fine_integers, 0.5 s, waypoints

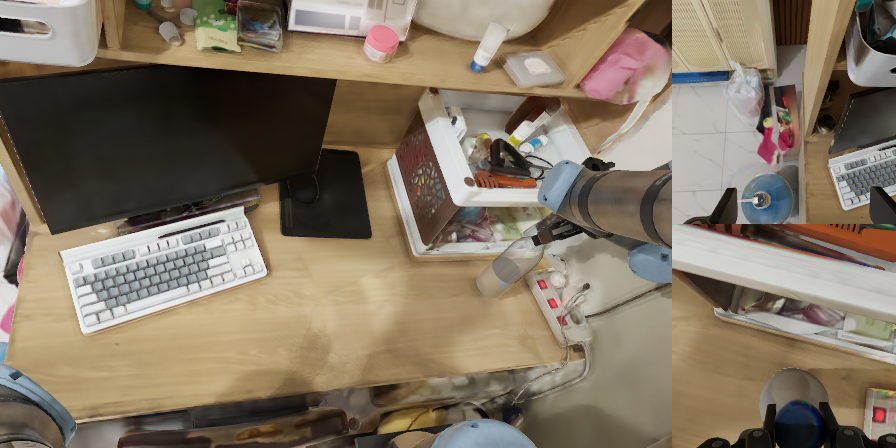R 392 -671 258, 25 7 -97, 27 -96 0, 33. L 373 368 627, 49 2 -87, 2 -100 -1, 88. Camera -7 10 947, 51 -29 -81, -16 -96 24
39183,-67057,25824,-30525,-4151,-3964,3253,37251,36828,62651,-30265,-218,-7891,8760

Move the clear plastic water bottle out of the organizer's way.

33324,-50573,25830,-27560,-12251,-3625,42,37252,36829,62656,-30264,-217,-7892,8760
